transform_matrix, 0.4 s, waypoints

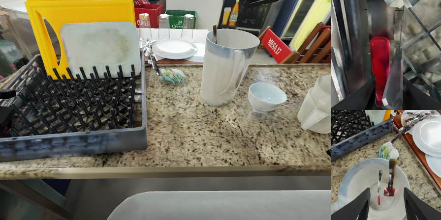R 602 -182 339, 32 66 -68, 90 -44 0, 44. L 365 550 39, -3 17 -99, 12 -98 -17, 30. Base. Camera 63 60 447, 71 -1 -71, -1 -100 1
right matrix: 0.297 0.900 0.319 0.602 0.614 -0.436 0.658 -0.182 0.731 0.001 -0.682 0.339; gripper: 0.044
left matrix: 0.992 0.123 -0.028 0.365 0.126 -0.978 0.166 0.550 -0.007 -0.169 -0.986 0.039; gripper: 0.030
base: 0.000 0.000 0.000

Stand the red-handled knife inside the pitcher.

right gripper: 0.045
left matrix: 0.993 0.117 -0.030 0.365 0.120 -0.969 0.218 0.556 -0.004 -0.220 -0.976 0.039
